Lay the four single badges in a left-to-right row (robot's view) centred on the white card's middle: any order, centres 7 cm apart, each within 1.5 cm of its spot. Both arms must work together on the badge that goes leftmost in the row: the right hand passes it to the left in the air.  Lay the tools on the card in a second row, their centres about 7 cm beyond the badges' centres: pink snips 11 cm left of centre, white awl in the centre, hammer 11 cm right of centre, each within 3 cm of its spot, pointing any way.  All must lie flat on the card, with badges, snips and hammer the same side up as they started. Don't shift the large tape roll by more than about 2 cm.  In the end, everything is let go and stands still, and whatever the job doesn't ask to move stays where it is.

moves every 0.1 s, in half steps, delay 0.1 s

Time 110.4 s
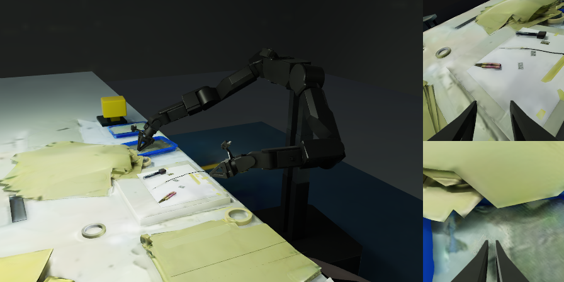C520 R398699757451583475454500589009e489627793 L498669616411542518529520594040e617640613

R503450497497510507500
R496436492498518512500
R498432471494520517508
R494430464490526520508
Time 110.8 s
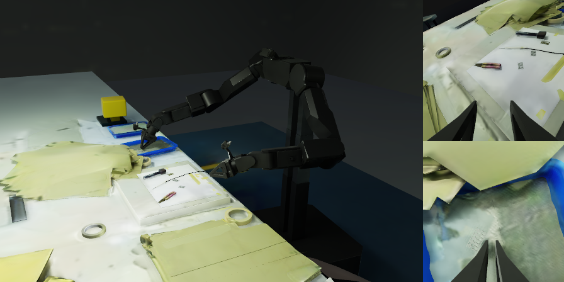C520 R401697762449585485468497595010e494633799 L498669616411542518529520594040e617640613

R502440467491528518514
R506448468494528517511
R506450455493524514515
R505450453493524514510
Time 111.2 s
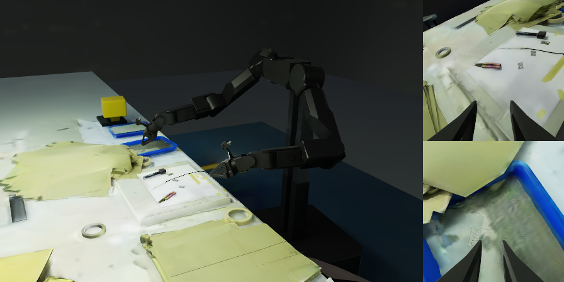C520 R403692764441581500495496600027e498639800 L498669616411542518529520594040e617640613

R499452463494518515508
R497460467494508511500
R494478470495502509500
R488488468495498509500
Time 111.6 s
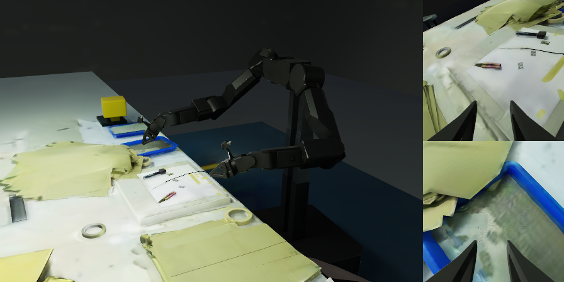C520 R405689761438578507509498600036e499642795 L498669616411542518529520594040e617640613

R491496467496496505500
R492492476
R488484481498498506500
R487484478497498507500
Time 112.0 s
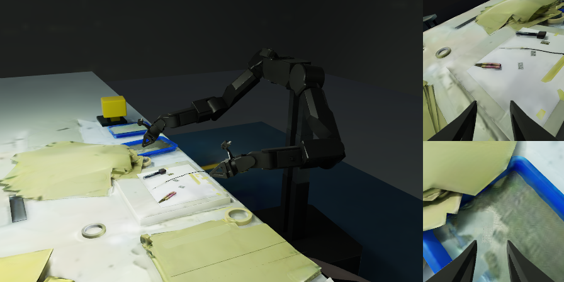C520 R405692759438578507509498600036e499642793 L498669616411542518529520594040e617640613

R489490472496498505500
R487488472496498505500
R486486475495498507500
R485476477495498507500
